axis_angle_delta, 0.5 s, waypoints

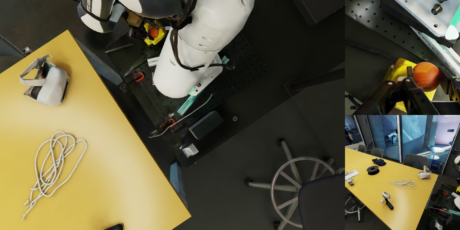R 18 -179 109, -32 48 -82, 83 56 1, 41. Camera 129 131 997, -1 -2 -100, -85 53 0

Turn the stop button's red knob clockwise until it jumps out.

position: -0.2 0.0 -1.0; rotation: 0.07 -0.03 -1.00 20.3; gripper: 0.1
